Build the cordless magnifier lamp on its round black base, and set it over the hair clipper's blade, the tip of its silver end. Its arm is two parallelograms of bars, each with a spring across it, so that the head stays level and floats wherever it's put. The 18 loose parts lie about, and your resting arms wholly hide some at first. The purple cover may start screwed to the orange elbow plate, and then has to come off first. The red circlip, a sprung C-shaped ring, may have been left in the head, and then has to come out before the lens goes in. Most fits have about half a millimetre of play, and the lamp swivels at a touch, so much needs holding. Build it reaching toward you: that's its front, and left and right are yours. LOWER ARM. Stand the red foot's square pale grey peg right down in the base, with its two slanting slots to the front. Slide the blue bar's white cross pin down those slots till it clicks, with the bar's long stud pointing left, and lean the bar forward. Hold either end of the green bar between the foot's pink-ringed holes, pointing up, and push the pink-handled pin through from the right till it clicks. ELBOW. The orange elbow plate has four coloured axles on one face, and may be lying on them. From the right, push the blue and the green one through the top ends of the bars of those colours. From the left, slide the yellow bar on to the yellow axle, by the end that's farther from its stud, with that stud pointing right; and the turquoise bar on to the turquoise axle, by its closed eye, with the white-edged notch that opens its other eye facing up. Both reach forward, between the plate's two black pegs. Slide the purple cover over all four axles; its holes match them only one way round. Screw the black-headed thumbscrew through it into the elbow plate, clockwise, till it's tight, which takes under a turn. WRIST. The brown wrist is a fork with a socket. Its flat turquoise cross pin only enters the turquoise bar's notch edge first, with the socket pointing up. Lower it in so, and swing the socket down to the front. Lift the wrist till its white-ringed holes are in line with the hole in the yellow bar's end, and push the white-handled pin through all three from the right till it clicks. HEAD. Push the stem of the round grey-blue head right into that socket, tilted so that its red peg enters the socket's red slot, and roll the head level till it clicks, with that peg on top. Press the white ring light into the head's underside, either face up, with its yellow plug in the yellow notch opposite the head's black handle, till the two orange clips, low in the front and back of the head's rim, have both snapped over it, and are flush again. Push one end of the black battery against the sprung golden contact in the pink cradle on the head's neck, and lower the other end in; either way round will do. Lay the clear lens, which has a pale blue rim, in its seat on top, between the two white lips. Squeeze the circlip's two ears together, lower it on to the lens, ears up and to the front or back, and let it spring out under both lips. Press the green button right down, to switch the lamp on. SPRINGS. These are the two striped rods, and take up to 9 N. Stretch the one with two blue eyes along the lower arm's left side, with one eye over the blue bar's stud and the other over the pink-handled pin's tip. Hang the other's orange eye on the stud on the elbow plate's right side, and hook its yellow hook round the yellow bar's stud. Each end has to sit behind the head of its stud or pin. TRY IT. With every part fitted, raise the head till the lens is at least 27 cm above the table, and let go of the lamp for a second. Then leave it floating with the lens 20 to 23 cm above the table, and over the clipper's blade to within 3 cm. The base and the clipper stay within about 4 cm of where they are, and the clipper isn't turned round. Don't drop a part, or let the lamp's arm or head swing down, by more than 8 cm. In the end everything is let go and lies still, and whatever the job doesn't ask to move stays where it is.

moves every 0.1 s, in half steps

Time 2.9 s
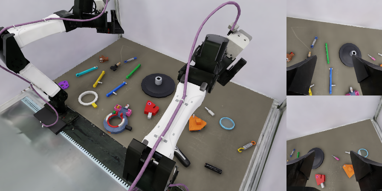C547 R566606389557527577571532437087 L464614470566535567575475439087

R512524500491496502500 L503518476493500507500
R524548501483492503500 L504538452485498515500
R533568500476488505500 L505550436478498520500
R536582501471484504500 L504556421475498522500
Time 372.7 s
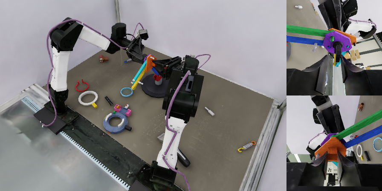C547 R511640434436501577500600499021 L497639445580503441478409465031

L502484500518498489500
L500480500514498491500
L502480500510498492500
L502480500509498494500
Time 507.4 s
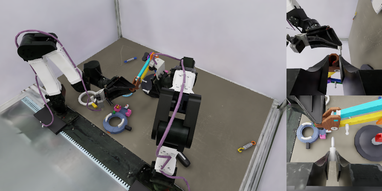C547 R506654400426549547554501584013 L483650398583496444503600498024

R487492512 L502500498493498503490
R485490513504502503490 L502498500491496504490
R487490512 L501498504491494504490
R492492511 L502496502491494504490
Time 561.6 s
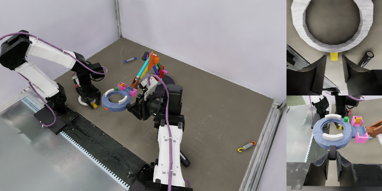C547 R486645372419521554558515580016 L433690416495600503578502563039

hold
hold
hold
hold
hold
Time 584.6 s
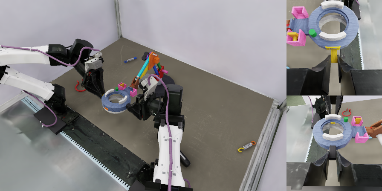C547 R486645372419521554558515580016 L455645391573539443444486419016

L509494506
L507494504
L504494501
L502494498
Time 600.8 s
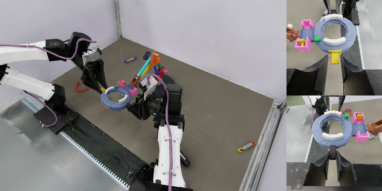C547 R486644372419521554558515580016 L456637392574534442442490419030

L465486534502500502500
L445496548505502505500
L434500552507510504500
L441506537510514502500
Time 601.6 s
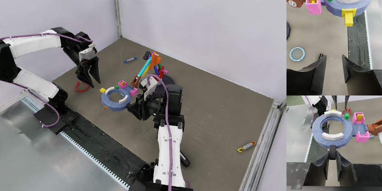C547 R486645372419521555558516580016 L444646410570546445442490419038

L454538517515534497500
L460538516517534497500
L467550520522532502500
L475564522523532507500
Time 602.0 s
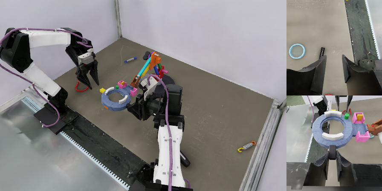C547 R486645372419521555558516580016 L440654415562551440432496427038

L480562516521530508500
L491574514520528510500
L502574513522526511500
L508572510522524511500
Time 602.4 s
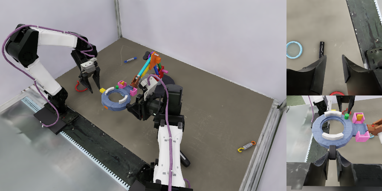C547 R486645372419521555558516580016 L439664417551559438423500437038

L515560507518520510500
L517548506514512509500
L516536499510508510500
L513528497506504509500
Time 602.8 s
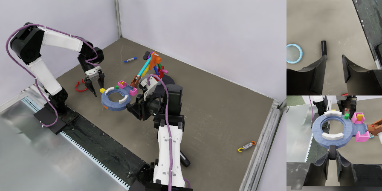C547 R486645372419521555558516580016 L443672418544566439417505445038

L511522496504502509500
L507520493502500511500
L504518491500500510500
L504518491500500510500
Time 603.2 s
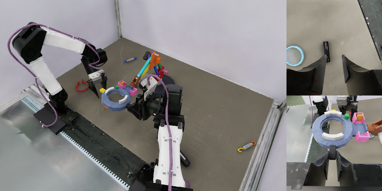C547 R486645372419521555558516580016 L445675418542569441415506447038

L502518490500500510500
L500514492498498510500
L496508491498498508500
L493502493496496507500
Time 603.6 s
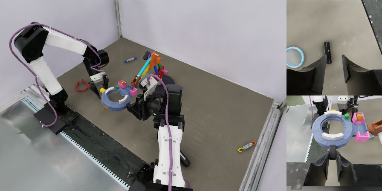C547 R486645372419521555558515580016 L447677418541570441415507448038

L492500490494496509500
L490500488494498509500
L490498488494498509500
L492498488494498507500
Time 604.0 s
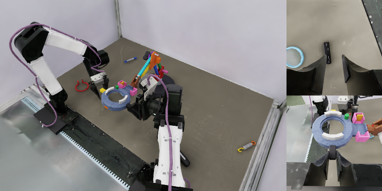C547 R486645372419521555558515580016 L447677418541570441415505448038

L492498490494498507500
L493498493497498505500
L495498495
L496498497
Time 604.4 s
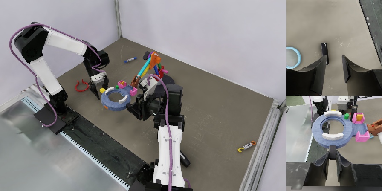C547 R486645372419521555558515580016 L446677417539570441415502447038

hold
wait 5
L512498513500498498500
L519498518501494496500
L523498525503492496500
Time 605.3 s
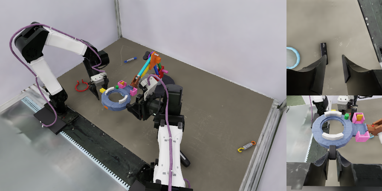C547 R486645372419521555558515580016 L446677417539570440416501446038

L529498528503490496500
L532496531503490495500
L532498533503490495500
L530498533503490495500
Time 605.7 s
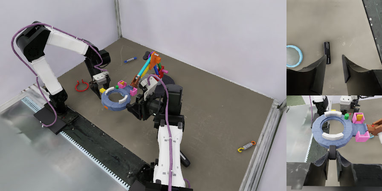C547 R486645372419521555558515580016 L448677418540571441417500444038

L531498531503492495500
L529496528503492495500
L525496526503494495500
L522496521503494495500
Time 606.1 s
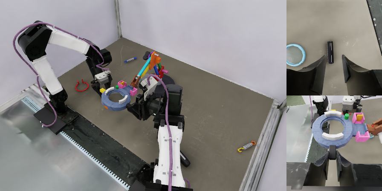C547 R486645372419521555558515580016 L449677420541571442418501443038

L518498520503496495500
L517498518503496495500
L517498518503496495500
L517498518503496495500
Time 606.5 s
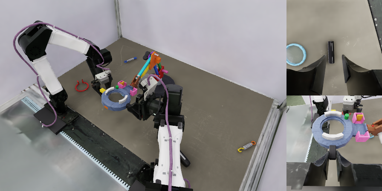C547 R486645372419521555558515580016 L450677420542571443419501442038

L515498515503496495500
L512498513
L507498506
hold
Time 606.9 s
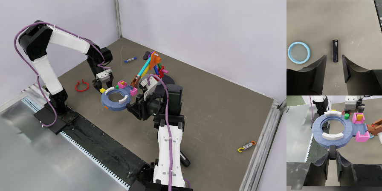C547 R486645372419521555558516580016 L451677422544571445420504441038

hold
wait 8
L502516492498502500500
L503530486
L506540483
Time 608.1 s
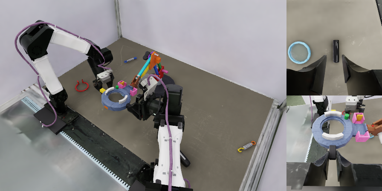C547 R486645372419521555558516580016 L452678423544571445420504440038

L502544480
L502534480498504502500
L503528484
L503526486
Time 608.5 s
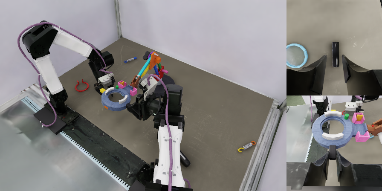C547 R486645372419521555558516580016 L453682422544571445420503441038

L499526484
L497524483
L495524483
L497524483
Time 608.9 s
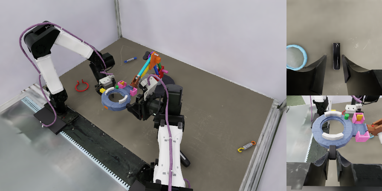C547 R486645372419521555558516580016 L453685421544571445420504441038

L495524483
L495520483
L495514485
L495512485
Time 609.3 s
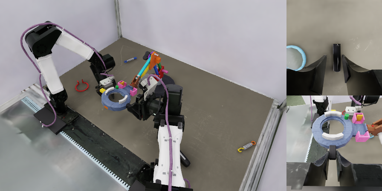C547 R486645372419521555558516580016 L454686421544571445420504441038

L493510484
L491510484
L493508486
L496506491
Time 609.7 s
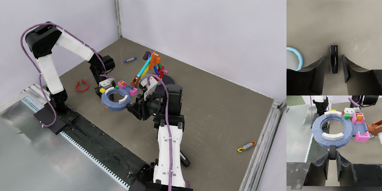C547 R486645372419521555558516580016 L453687419543571444419502441038

L499502496
hold
hold
hold
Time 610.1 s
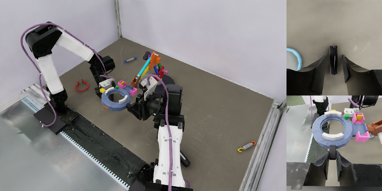C547 R486645372419521555558516580016 L453687419543571444419502442038

L500500500500500500462
L500500500500500500462
L500500500500500500474
L500500500500500500484
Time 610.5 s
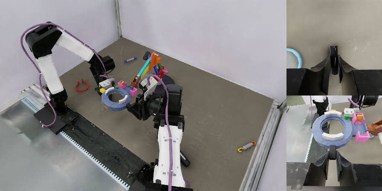C547 R486645372419521555558516580016 L453687419543571444419502442018

L500500500500500500484
L500500500500500500484
L501458506
L502418513498498502490
L512382531498494500490
L525360550498492498490
L525358548494490499490
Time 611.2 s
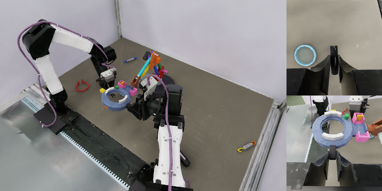C547 R486645372419521555558516580016 L457673424545570445420504440018

L522364541489490502490
L524370521485490505490
L529374510482488507490
L536374495480484506490
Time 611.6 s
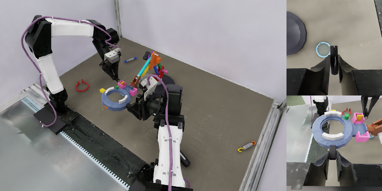C547 R486645372419521555558516580016 L464654431550568446424505435018

L540374486478482506490
L549378461478480506490
L556384446477478503490
L556398424477476503490
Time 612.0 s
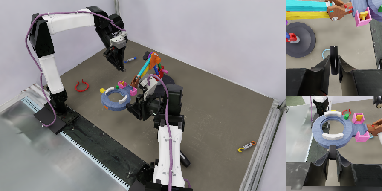C547 R486645372419521555558516580016 L474635425553564445429498429018

L559408412479474504490
L555424411484474501490
L553428419489474494490
L548432434496474489490
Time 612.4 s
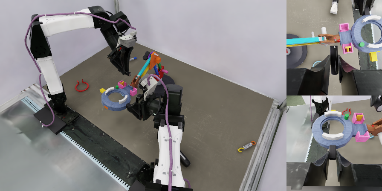C547 R486645372419521555558516580016 L480629411553561441433487427018

L543450441498474489490
L539470449500476492490
L537480459502478492490
L537480471504480489490
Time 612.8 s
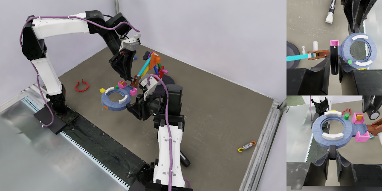C547 R486645372419521555558516580016 L483628399555559441438482424018

L533474490507482485490
L525480499509484484490
L519484506509486484490
L517492506511488484490
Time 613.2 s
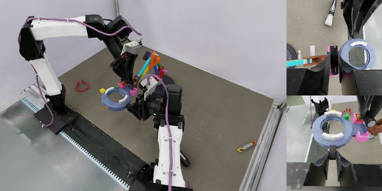C547 R486645372419521555558516580016 L485629396557559442441481422018

L517490506511490484490
L519488506511490484490
L519486508510490482490
L517486508510490482490
